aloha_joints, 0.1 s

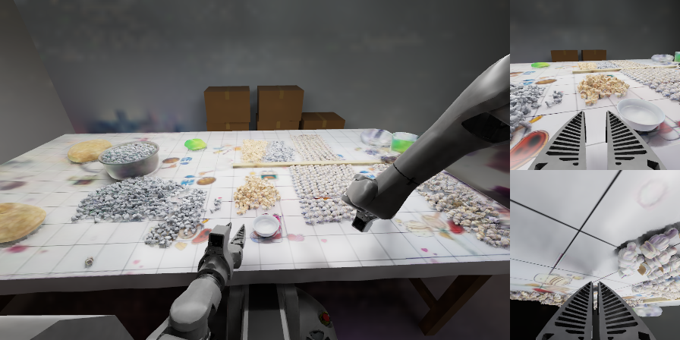R joints 22 -28 -161 -105 -5 -59 46, 337 -466 33, 45 -65 -61, 82 57 0, 7. L joints 118 2 15 -125 6 18 3, 260 87 42, 95 -17 -28, -17 -98 0, 36. Base. Camera -240 27 561, 86 -1 -51, -1 -100 0
[2.058, 0.036, 0.257, -2.188, 0.097, 0.319, 0.057, 0.30, 0.379, -0.484, -2.801, -1.835, -0.089, -1.026, 0.802, 0.06, 0.000, 0.000, 0.000]

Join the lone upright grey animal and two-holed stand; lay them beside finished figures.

[2.058, 0.036, 0.257, -2.188, 0.097, 0.319, 0.057, 0.31, 0.360, -0.479, -2.804, -1.820, -0.092, -1.028, 0.797, 0.01, 0.000, 0.000, 0.000]
